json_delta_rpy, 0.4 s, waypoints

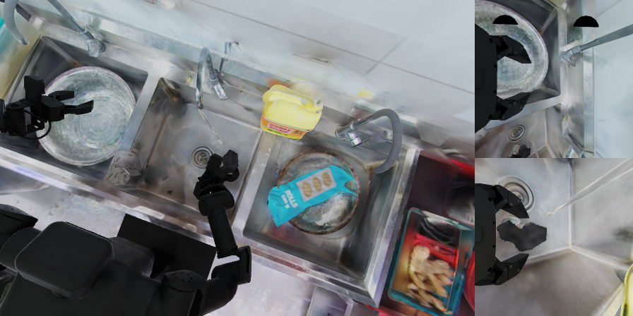R 423 -201 -163, 54 -16 -83, -13 -99 11, 97. L 450 382 134, 58 -6 -81, -10 -100 1, 81. Camera 318 -288 1087, 12 4 -99, 34 -94 0

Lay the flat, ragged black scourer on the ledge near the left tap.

{"right": {"position": {"x": 4.0, "y": -1.0, "z": -7.5}, "rotation": {"roll": -0.9, "pitch": -0.5, "yaw": 0.5}, "grip": 0.88}, "left": {"rotation": {"roll": 0.1, "pitch": 0.0, "yaw": 0.0}, "grip": 0.74}}
